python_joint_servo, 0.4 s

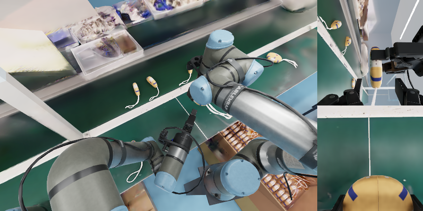R joints -66 -74 -124 -74 91 5, 372 -364 201, -1 0 -100, 32 -95 0, 84. L joints -159 -139 -102 60 121 -91, 276 -302 212, 81 -59 0, 0 -1 100, 51. Camera 0 -92 822, 50 -10 -86, -19 -98 0
right.servo_j([-1.155, -1.284, -2.156, -1.300, 1.589, 0.082])
right.gripper.move(0.084)
left.servo_j([-2.769, -2.426, -1.779, 1.040, 2.119, -1.582])
left.gripper.move(0.051)

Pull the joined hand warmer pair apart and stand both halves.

right.gripper.move(0.044)
left.servo_j([-2.734, -2.457, -1.700, 0.994, 2.083, -1.582])
